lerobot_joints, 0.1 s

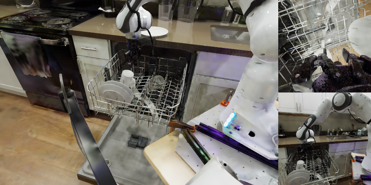R joints 9 47 -5 -95 12 137 -23, 655 62 -119, -8 7 -99, -35 93 10, 43. Camera -160 548 387, 67 -43 -61, -54 -84 0
{"j1.pos": 9.2, "j2.pos": 46.7, "j3.pos": -5.4, "j4.pos": -94.7, "j5.pos": 12.2, "j6.pos": 136.7, "j7.pos": -23.4, "grip.pos": 52}

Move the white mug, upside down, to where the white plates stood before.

{"j1.pos": 7.9, "j2.pos": 55.0, "j3.pos": -5.7, "j4.pos": -88.4, "j5.pos": 12.2, "j6.pos": 139.6, "j7.pos": -23.0, "grip.pos": 53}
